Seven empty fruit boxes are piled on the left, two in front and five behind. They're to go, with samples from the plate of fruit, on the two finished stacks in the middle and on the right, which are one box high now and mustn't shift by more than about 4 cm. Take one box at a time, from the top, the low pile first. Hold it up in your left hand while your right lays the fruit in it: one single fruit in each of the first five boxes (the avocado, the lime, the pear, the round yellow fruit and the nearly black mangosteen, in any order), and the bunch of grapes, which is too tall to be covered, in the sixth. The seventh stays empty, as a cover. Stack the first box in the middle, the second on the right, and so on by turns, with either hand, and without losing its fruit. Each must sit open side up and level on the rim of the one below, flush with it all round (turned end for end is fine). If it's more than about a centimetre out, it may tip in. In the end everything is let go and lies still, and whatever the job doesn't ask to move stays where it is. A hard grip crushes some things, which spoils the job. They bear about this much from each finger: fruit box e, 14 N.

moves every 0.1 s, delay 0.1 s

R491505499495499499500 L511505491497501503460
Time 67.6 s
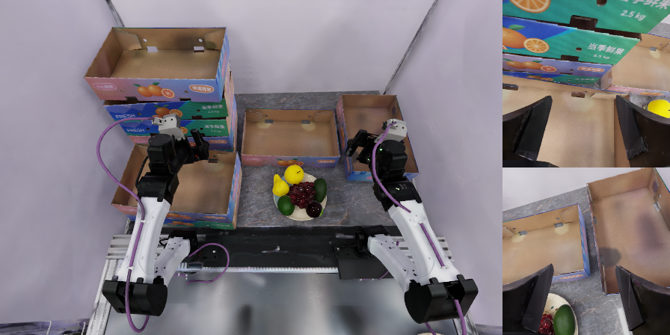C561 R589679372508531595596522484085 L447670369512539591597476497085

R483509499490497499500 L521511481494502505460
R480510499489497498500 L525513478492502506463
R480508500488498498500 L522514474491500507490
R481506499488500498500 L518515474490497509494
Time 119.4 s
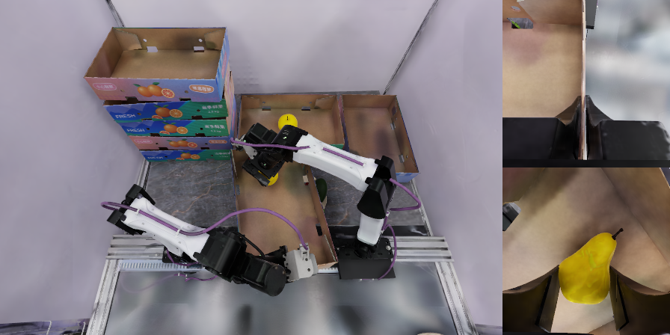C561 R506696350472594519558501581060 L522682272574567511515500401004

R502480503502499503516
R503464502502499503500
R504443502503499504500
R505434501503499503500
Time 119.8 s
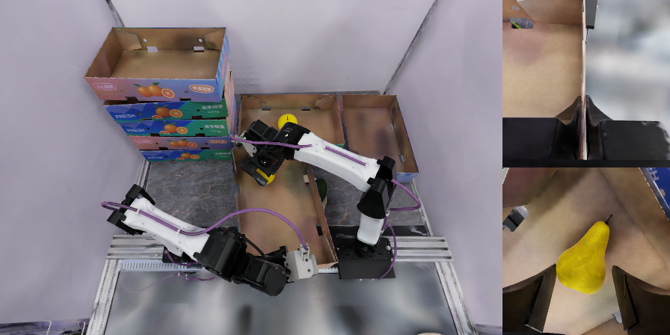C561 R505689351468592521558501581076 L522682272574567511514501401004

R505448498503503501470
R505466495503507499470
R502483492505512498479
R497488493508515501500
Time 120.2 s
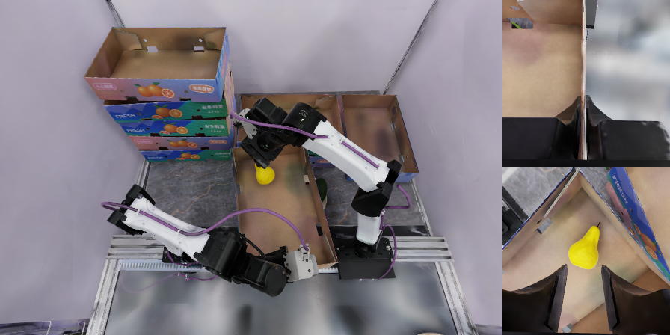C561 R502669352461587529560500580046 L522682272574567511514501401004

R490490497512519504500
R486490501514522508500
R482491504517524511500
R480491506518525512500
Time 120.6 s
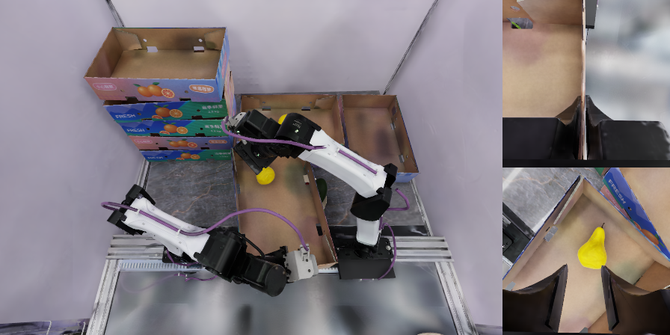C561 R498668348464584542570494571046 L522682272574567511514501401004

R479487507519525514500
R478485509520526516500
R479490510520526515500
R479495510520527513500
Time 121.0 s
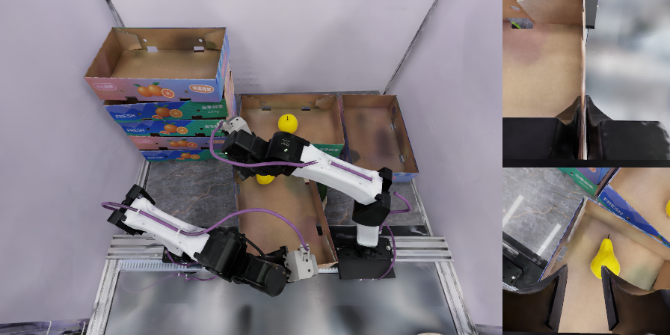C561 R491666347466572561583492556046 L522682272574567511514502401004

R479499510520527512500
R480503509519527512500
R483501509519526513500
R487495508520525514500
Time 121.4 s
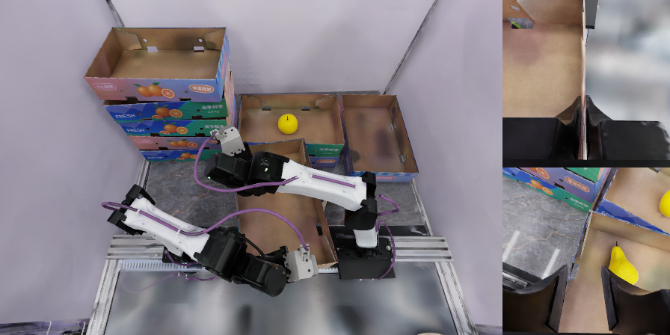C561 R483668346474558577593492537046 L522682272574567511514502401004

R492493507518521513500
R496496506515518511500
R502507502511513507500
R505513500508509504500
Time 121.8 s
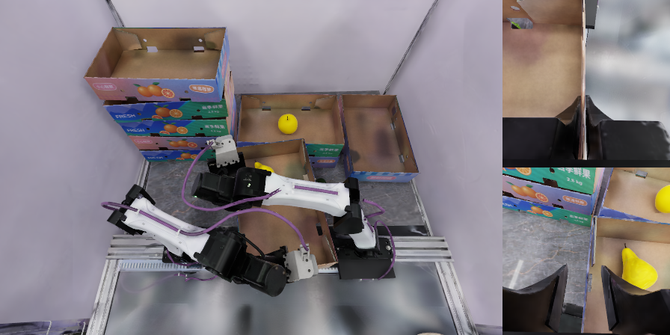C561 R478669345482545587598499521046 L522682272574567511514502401004

R507519498506506502500
R507514499505505501500
R507505499505504503500
R507498500505504504500
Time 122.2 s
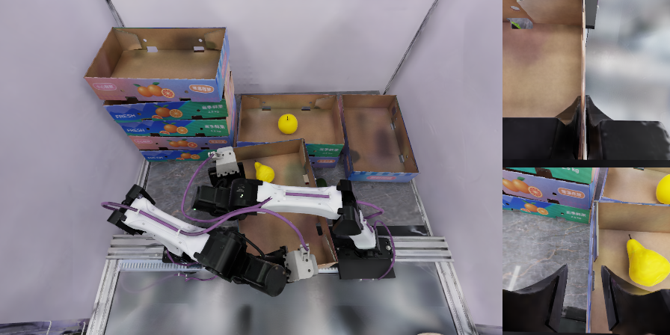C561 R478677343486543589598497517046 L522682272574567511514502401004

R509501500504503502500
R510500500504503502500
R510498500504503502500
R510496500504503502500
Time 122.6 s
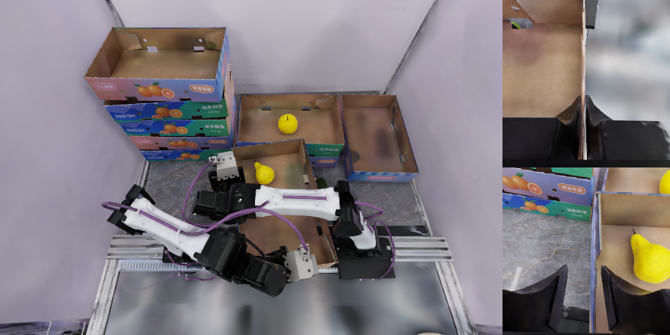C561 R478681342486542590599499516046 L522682272574567511514501401004

R510498499504502501500
R511500499503502500500
R511499499503501500500
R510499500 L498500502
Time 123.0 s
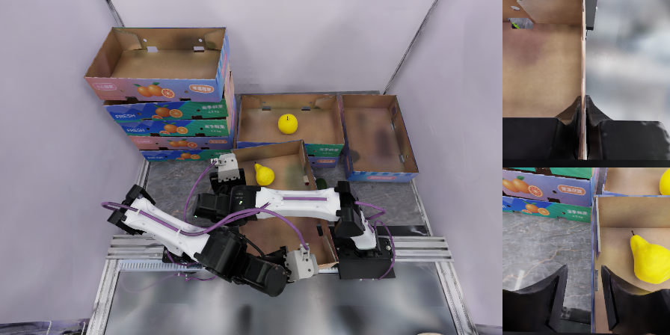C561 R478681342486541590599501515046 L522682272574566511515500401004

R510498500 L498501502
R510498500502501498500 L498501502
R510499500502501497500 L498501502
R510499500502501497500 L498501502
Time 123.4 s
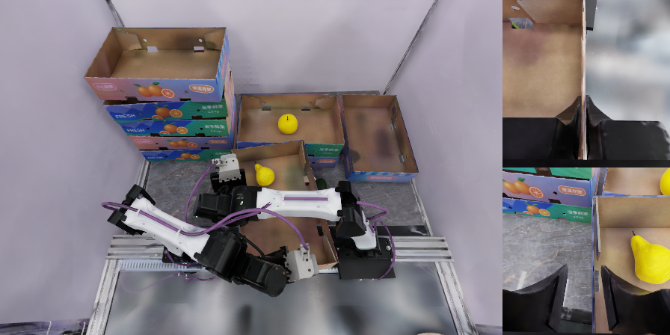C561 R478681342486540591599503515046 L522682271574566511515500401004

R509499500502501497500 L498501502
R508499500 L498500502
R506499500 L498501502
R504500500 L498500502
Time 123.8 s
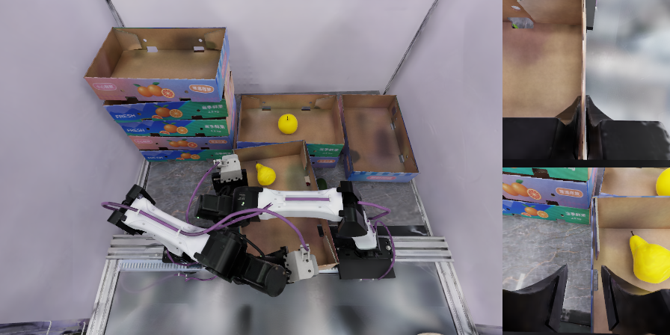C561 R480681342487539591599502514046 L522682271574566511514501401004

R503501500 L499500502
R502501500 L499500502
hold
hold
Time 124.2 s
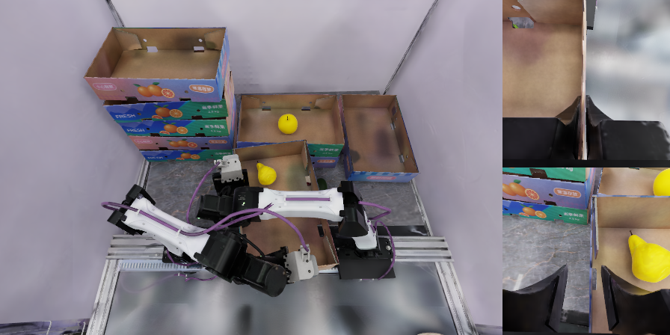C561 R480680342487538592599501514046 L522682271574567511513501401004

hold
R503504501498500501500
R506508502497501502500
R505508502497501501500
R501505502497500502500
R498505502
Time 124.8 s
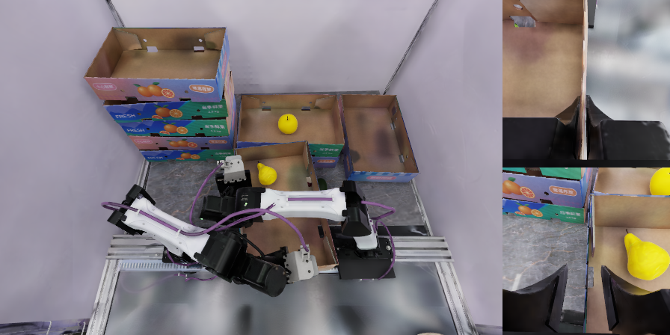C561 R483681341488538592599500513046 L522682272573567511513501401004

R498505502
R498505502498500501460
R498505502498500501460
R497504502498500501467 L502497499499500498540
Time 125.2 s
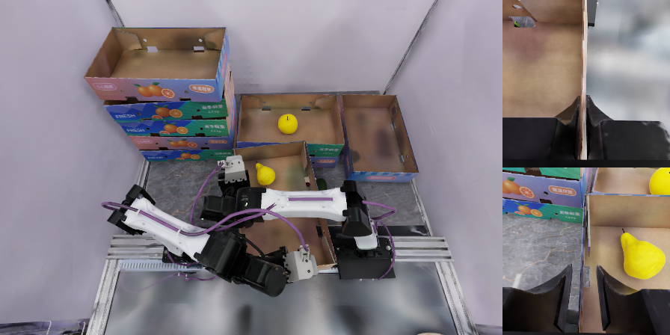C561 R483681341488539591599500513019 L521683272572568511513502401004

R497504502498500501495 L503496498499500497540
R498502502 L503486497497500497535
R499499503 L503477493495501498505
R499498504 L503464492494501499500
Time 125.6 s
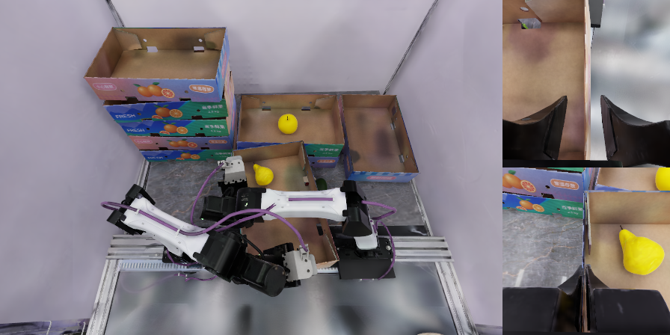C561 R482683340486542590599501514004 L521681274573567515514506401044

R499498504 L502455491494501499500
R499498503 L500460492495501501500
R498498500502499500497 L492469488498501504500
R497497497 L485475483500500506500
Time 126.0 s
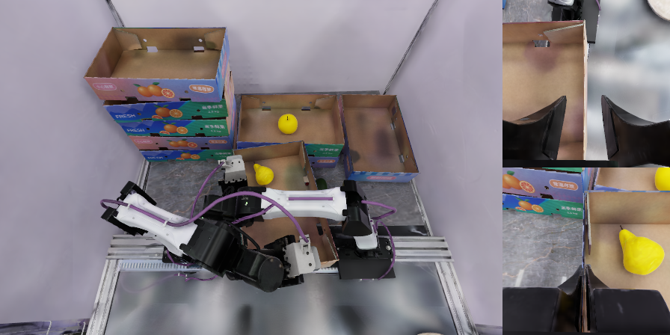C561 R482683341487542590599502514004 L522664273578562513514502401046

R496498495502497500497 L482478479501499506500
R496499490502494498497 L482478475502498504500
R495500486502492497497 L482479476503496503500
R494498483502490497497 L483478475505495502500
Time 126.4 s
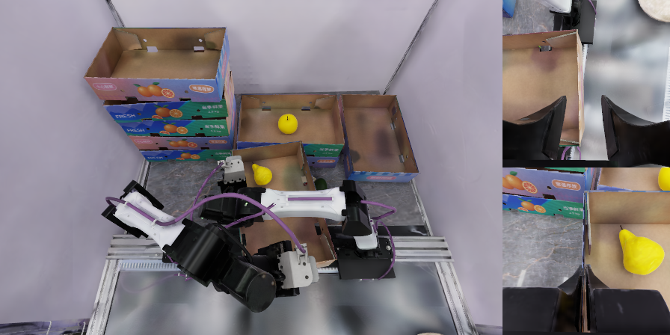C561 R481685341486541590599502515004 L518653267578561514512507401046

R493492482502490499497 L487486481503494502500
R490489478502488501497 L487483490503494501500
R488487474501485502497 L485480497502495500500
R486488472500484503497 L484471498502496498500
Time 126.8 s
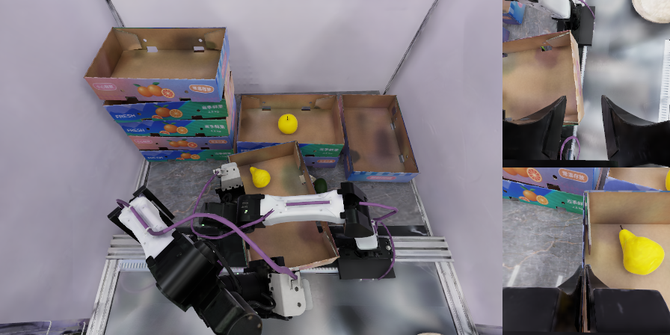C561 R480688339482541590598497521004 L514645261579559517512513402046

R483487470500482503497 L486471507501496497490
R482487470500482503497 L491476519501495497490
R481488470500482503497 L495480529502494497493
R485486475500485503497 L498487524501496498500
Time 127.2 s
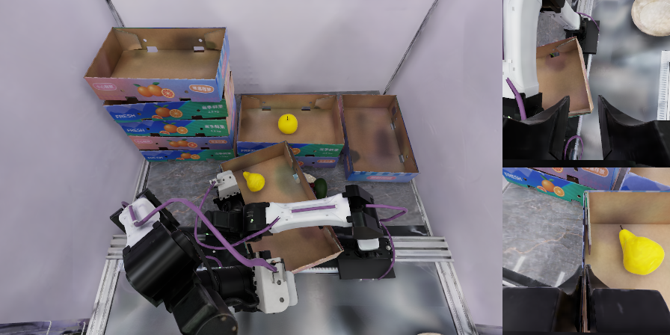C561 R476689332469541586594496535004 L510631264583552521516514402036

R487486475500484504497 L497482524500497496500
R489487475499484504497 L495477524499498494500
R489488473499482504497 L494469527498498492500
R489485476499485504497 L494474522498498493500
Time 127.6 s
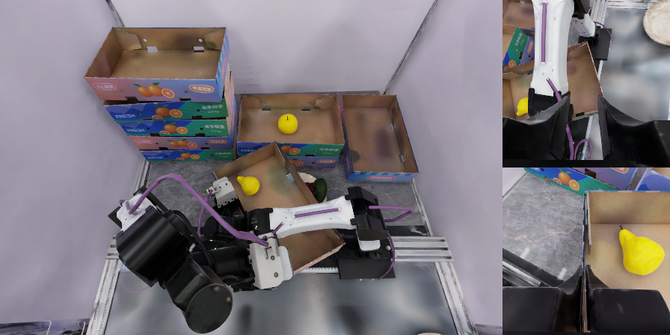C561 R473690328461541582590496544004 L510626271584548525520517403036

R493483476500484505497 L492476524498497493500
R499481477500483505497 L491480525499497494500
R504480476500481504497 L491478529499496493500
R501477479500484505497 L493482522498497494500
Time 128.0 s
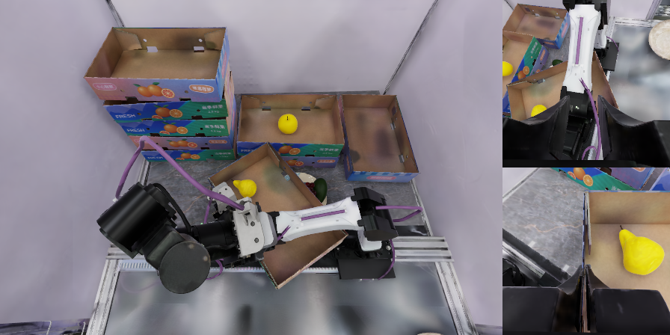C561 R473691323451543576583495556004 L506616282587539530526515405036

R503468478499484506497 L492483524496496494500
R508465478499484505497 L493485526495494494500
R515463476499483504497 L493486531495493494500
R513467479500486504497 L496490521495496495500
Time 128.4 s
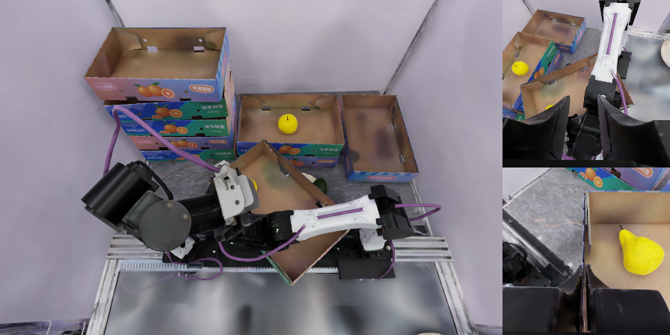C561 R475687320443542571577497564004 L502611292587534536533514407036

R517467482500487503497 L496491520494496495500
R522471485500488501497 L498492520494496495500
R528471487500488499497 L499494525494494496500
R524474488501489499497 L503495516494498496500
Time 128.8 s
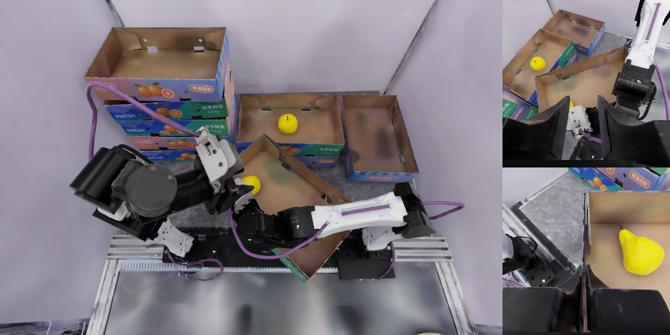C561 R481676317435540565571500571004 L496607306582530549548513413036

R525474495501491500497 L503496517493498496500
R528480502501492499497 L504497519493498496500
R532482507500493498497 L504498526493495497500
R527484507500494499497 L509498516494499496500
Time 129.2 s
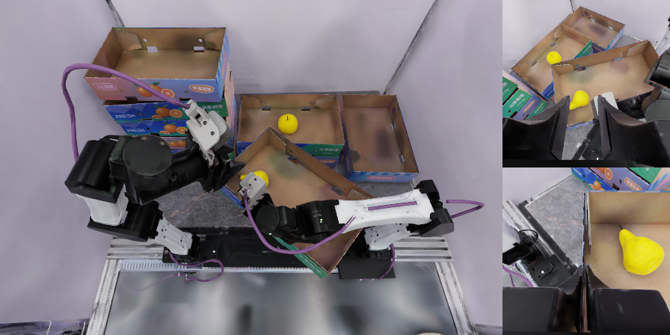C561 R489669317432540561567500575004 L491606319574530560560512421036

R525484513500496500497 L511498516494500496500
R524488516500497499497 L513499520494499495500
R526491521500498498497 L510500530494495496500
R521491516 L515500522495499495500
